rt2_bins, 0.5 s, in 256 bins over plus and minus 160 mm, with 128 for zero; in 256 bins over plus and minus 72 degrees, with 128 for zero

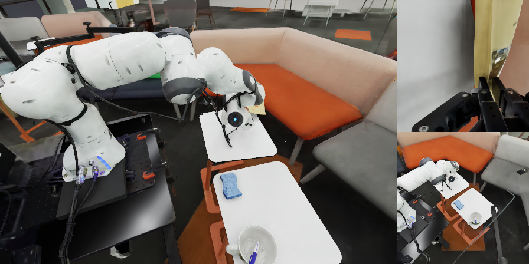R 743 202 57, 57 66 -49, 32 37 87, 12. Camera 220 -542 738, 20 69 -69, 94 -34 -6

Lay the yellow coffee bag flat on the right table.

0 103 65 138 128 128 111 255
